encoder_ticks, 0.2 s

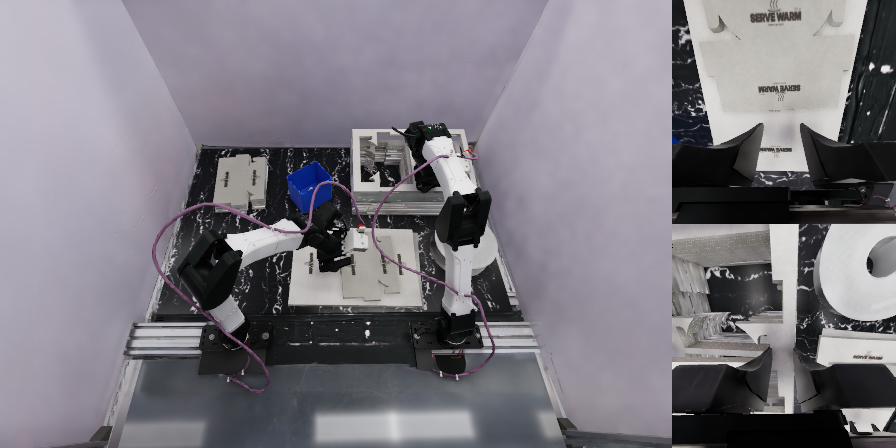R joints 11 129 129 -90 30 102, 449 -277 153, 10 -50 -86, -99 0 -12, 34. L joints -47 95 62 -31 22 38, 216 18 75, 1 -55 -83, -100 -3 1, 60. Camera -191 35 956, 52 -2 -85, 0 -100 2
2168,3511,3512,1023,2385,3214,34,1518,3125,2750,1691,2297,2475,60

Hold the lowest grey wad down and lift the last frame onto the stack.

2168,3509,3511,1021,2381,3212,0,1518,3125,2750,1691,2297,2475,60
